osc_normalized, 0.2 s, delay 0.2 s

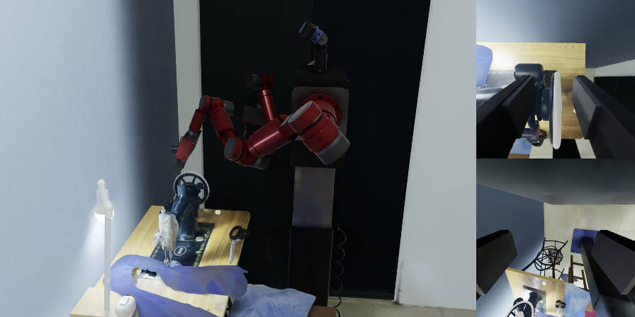R 287 -430 214, 22 -1 -97, -97 -4 -22, 78. L 517 71 238, 38 0 -93, 0 -100 0, 38. Camera 42 1831 932, 13 -93 -34, -99 -14 0

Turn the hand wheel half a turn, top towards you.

[0.000, 0.000, 0.000, 0.000, 0.000, 0.000, -1.00, 0.019, 0.000, -0.074, -0.004, -0.005, -0.003, 0.03]
